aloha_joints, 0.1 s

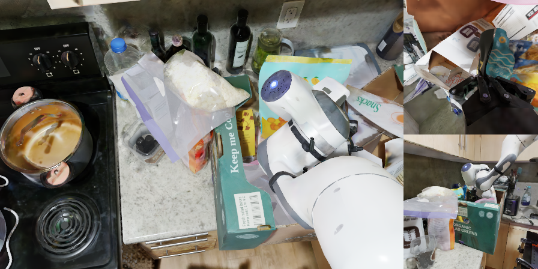R joints 1 16 -5 -114 -52 127 36, 619 -173 239, 9 -66 -74, 15 75 -65, 7. Camera 217 167 1011, 44 3 -90, 9 -100 1
[0.025, 0.285, -0.095, -1.981, -0.914, 2.212, 0.627, 0.08]

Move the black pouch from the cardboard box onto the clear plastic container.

[0.030, 0.284, -0.094, -1.973, -0.911, 2.195, 0.621, 0.08]
